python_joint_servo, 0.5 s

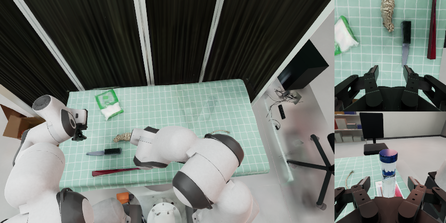R joints 32 17 9 -135 -36 86 120, 298 -178 144, -19 -92 -35, -98 20 1, 72. L joints 27 -14 -8 -147 -9 131 67, 407 373 202, 0 -10 -100, -100 -6 0, 49. Camera 51 -33 1179, 42 -2 -91, -4 -100 0
right.servo_j([0.559, 0.303, 0.164, -2.355, -0.621, 1.506, 2.097])
right.gripper.move(0.072)
left.servo_j([0.471, -0.236, -0.146, -2.558, -0.164, 2.292, 1.167])
left.gripper.move(0.049)

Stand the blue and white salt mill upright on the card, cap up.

finish()
